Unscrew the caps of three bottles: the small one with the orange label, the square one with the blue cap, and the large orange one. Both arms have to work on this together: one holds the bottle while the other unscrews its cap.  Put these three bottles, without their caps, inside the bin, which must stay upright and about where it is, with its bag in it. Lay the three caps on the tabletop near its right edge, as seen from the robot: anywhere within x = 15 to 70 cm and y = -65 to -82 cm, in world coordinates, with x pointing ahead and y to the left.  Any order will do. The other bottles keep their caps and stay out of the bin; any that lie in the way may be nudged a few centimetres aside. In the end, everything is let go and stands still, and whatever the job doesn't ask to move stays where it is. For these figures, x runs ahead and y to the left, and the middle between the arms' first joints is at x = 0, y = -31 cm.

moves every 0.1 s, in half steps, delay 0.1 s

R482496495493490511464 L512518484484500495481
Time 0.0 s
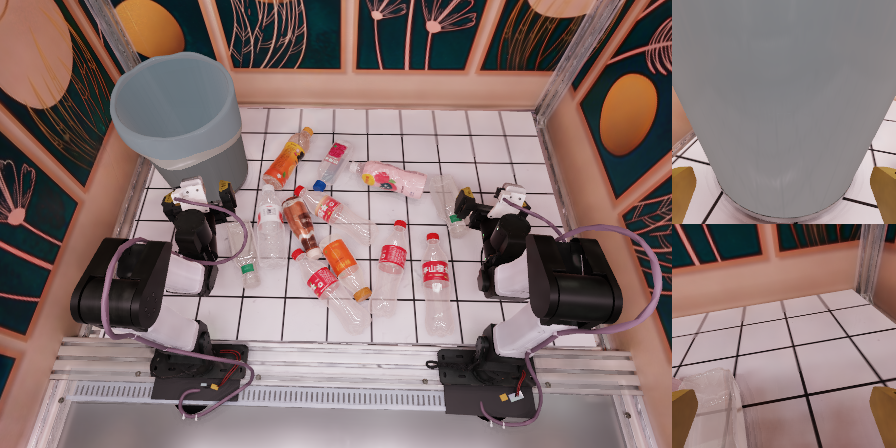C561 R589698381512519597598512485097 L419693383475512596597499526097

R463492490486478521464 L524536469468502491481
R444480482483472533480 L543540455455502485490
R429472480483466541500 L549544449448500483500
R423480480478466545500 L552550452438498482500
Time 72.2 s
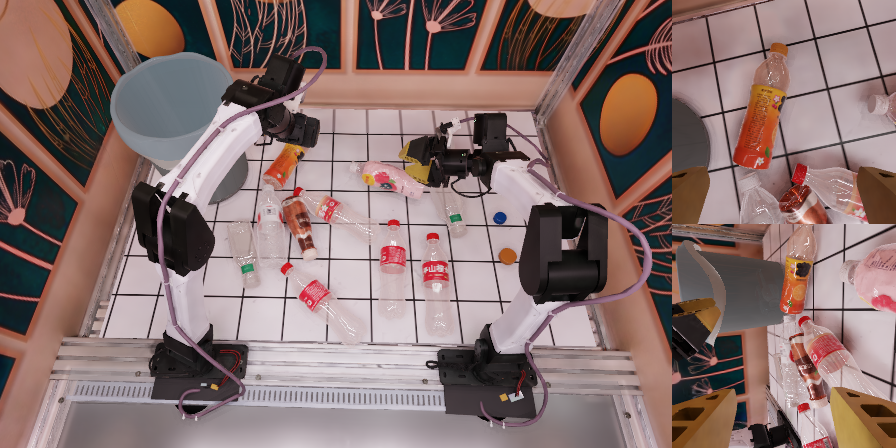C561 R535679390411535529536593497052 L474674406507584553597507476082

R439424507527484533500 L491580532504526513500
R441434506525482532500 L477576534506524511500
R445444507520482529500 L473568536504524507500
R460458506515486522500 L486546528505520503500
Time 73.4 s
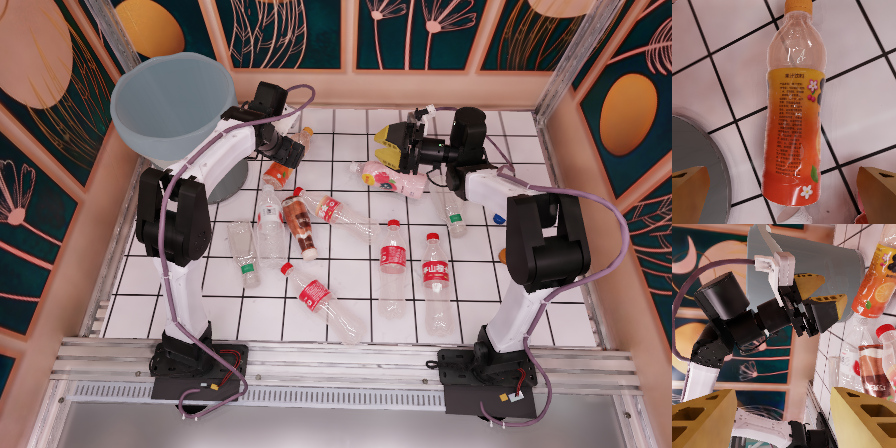C561 R520669392403508521510599507052 L463697413505587550590518460082

R484494503502498508500 L498522507501512497500
R485494505502498506500 L498522507501512497500
R489492504504500505500 L502518506503512497500
R490490503506500505500 L506516505503510497500
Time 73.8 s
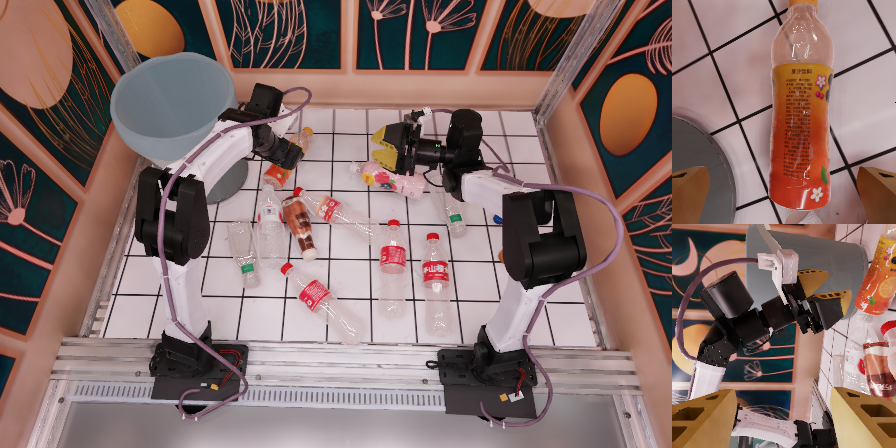C561 R519670392402507520508600504052 L461698413505587549589518459082

R493486504509500503500 L509512503503510495500
R495486504509500503500 L510508505503508495500
R495488504509500503500 L509508503503508495500
R495488504509500503500 L509508503501508496500
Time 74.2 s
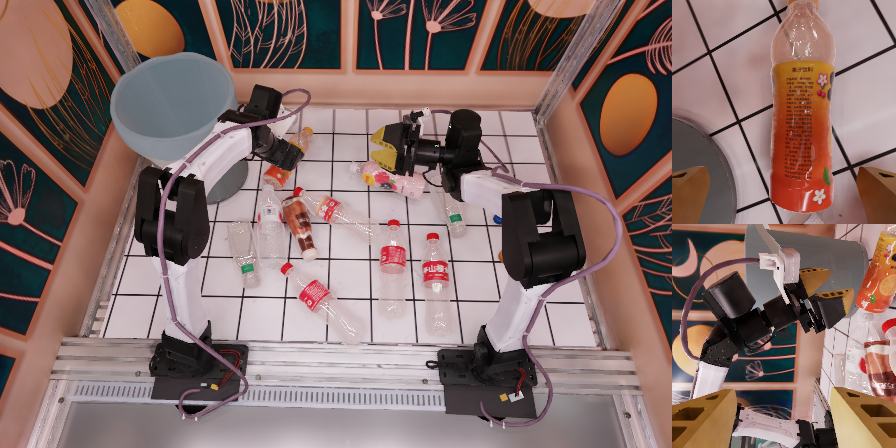C561 R518670393402507520508600503052 L461699413506587550589518458082

R495488504509500503500 L507508502501508497500
R497490503509500501500 L505504503
R497492503507502502500
R499494503
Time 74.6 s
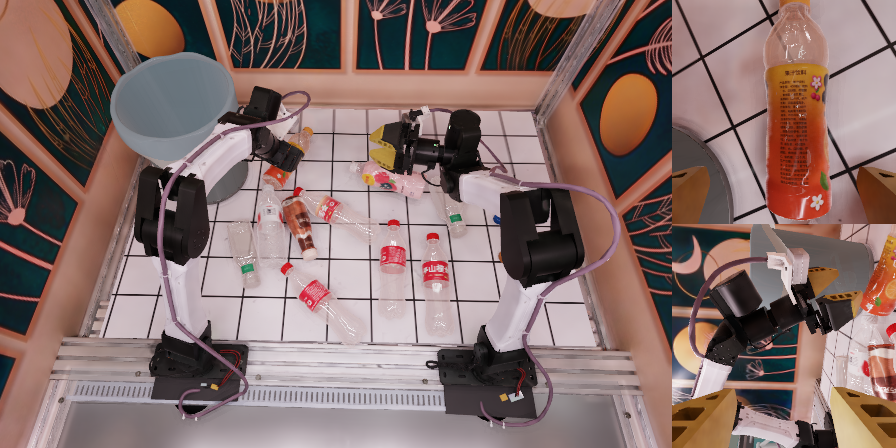C561 R518668393402505520507600507052 L462700414509586550587518455082

hold
hold
R503504501
R501504502
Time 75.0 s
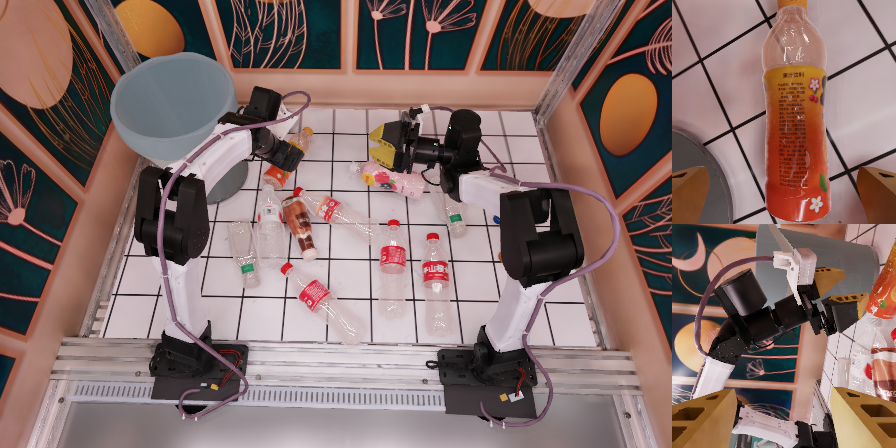C561 R517668393402504520506599508052 L462700414509586550587518454082

R501504502
R503504501
R501504502
R501504502
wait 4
L503514518506498498500
L508526537511498496500
L509552543511496496500
L509566543510496497500
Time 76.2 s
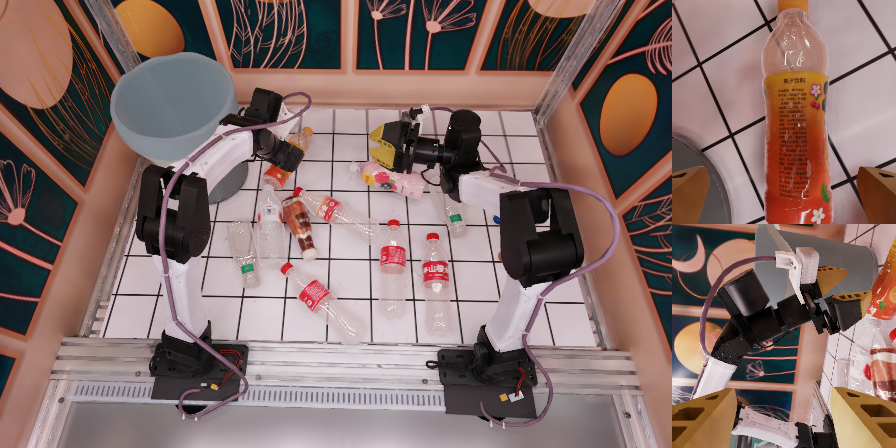C561 R518668393402504520506599508052 L463704417509585552587518455082

L506546532508496498500
L507536529508498498500
L507524529509498495500
L506526527507498496500
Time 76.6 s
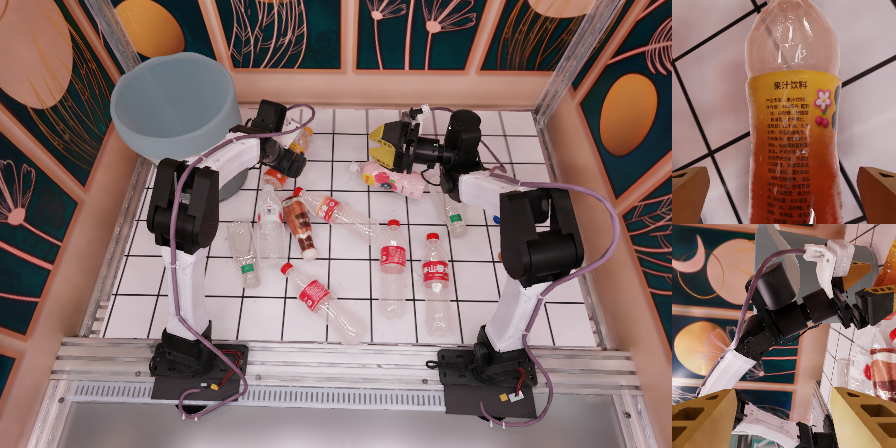C561 R518668393402504520506599508052 L464713419509585552587518455082

L502524520506498498500
L501524510502498499500
L500518506500498500500
L499516504
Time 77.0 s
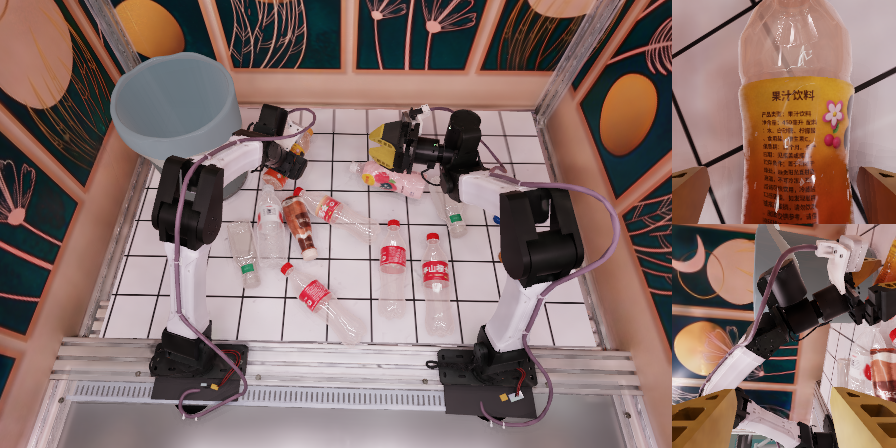C561 R518668393402504520506599508052 L464717421509585552588518455082

L499518503498498501500
L498518501
L498518501498498501500
L498520501
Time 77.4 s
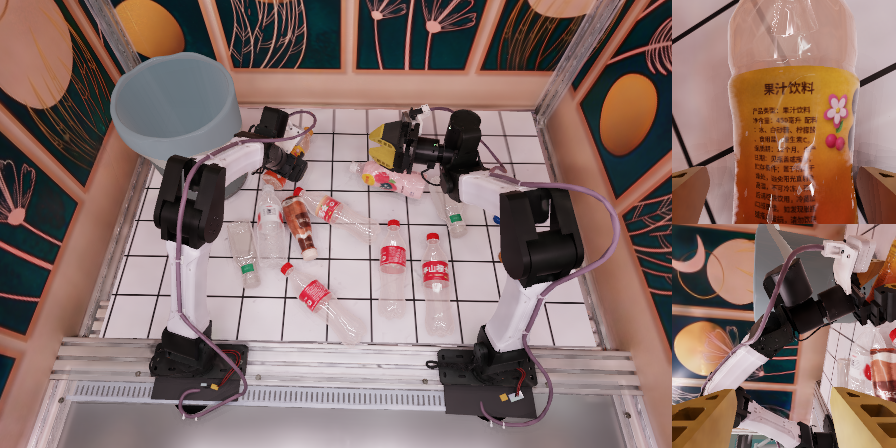C561 R518668393402504520506599508052 L464720420509586551588517455082

L499516503498498501500
L499510503
L499504504
L499500504
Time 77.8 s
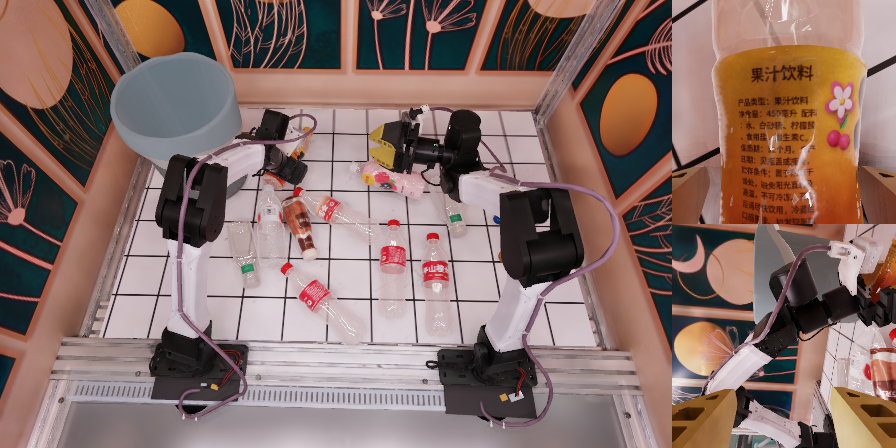C561 R518668393402504520506599508052 L463722420509587549587517455082

L499498504
L499498504
L499498504
L499498504
L501498504
L501498504
L501498504
L501498504
L501498504
L501498504
L501498504
L501498504
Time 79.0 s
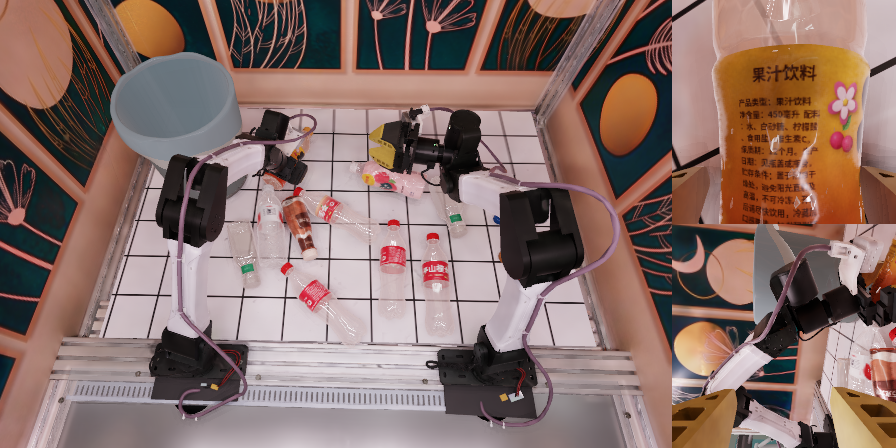C561 R518668393402504520506599508052 L463723420509586550588517455082

hold
L501498502
hold
L501498502500500500470
L501498502500500500470
L500498500500500500484
hold
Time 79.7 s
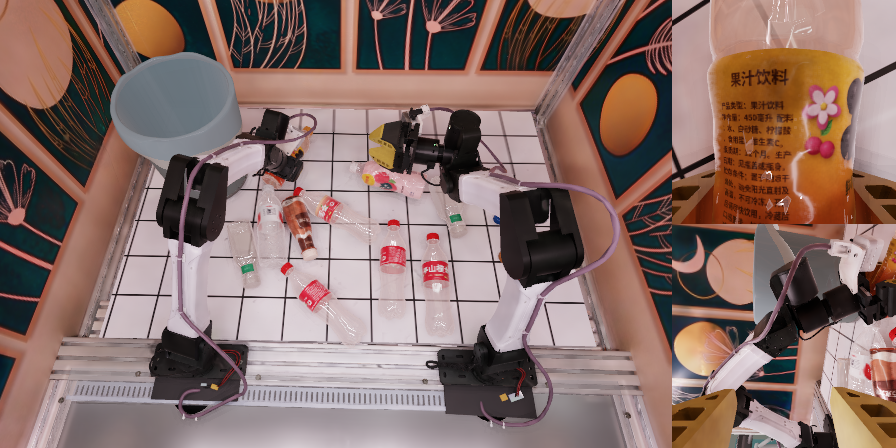C561 R518668393402504520506599508052 L464722420509586550588517455055

hold
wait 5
L506470494493502498495
L513442488486504496508
L517416488489512497500
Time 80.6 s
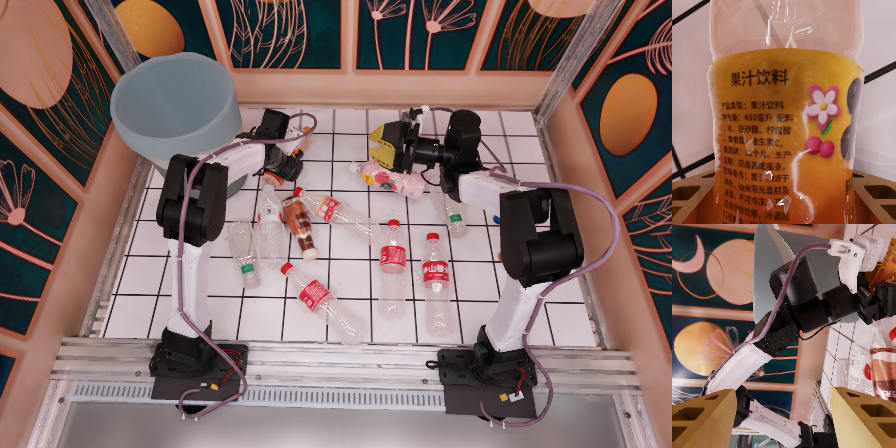C561 R518668393402504520506599508052 L464721421509587549588517455054

L521406485493520498500
L525418473498534501500
L532418467507548502500
L536408468513556502500
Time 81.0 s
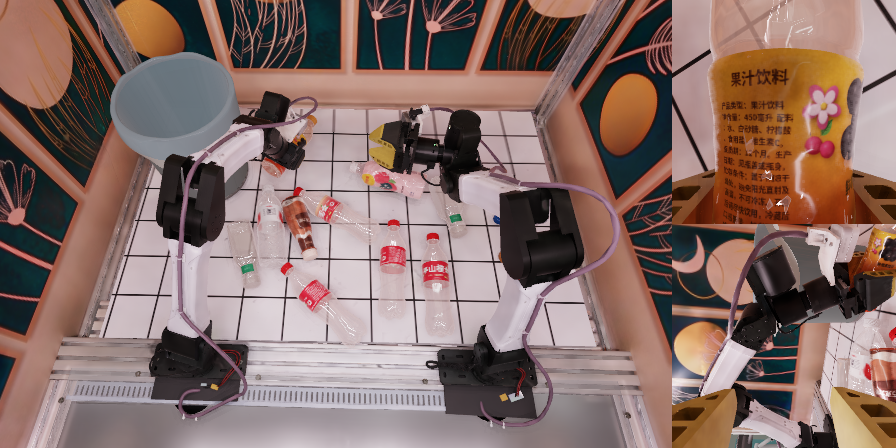C561 R518668393402504520506599508052 L466712422512587547585515449054

L539394469521560502500
L538400461520562502500
L535414451516562505500
L533430444513564507500
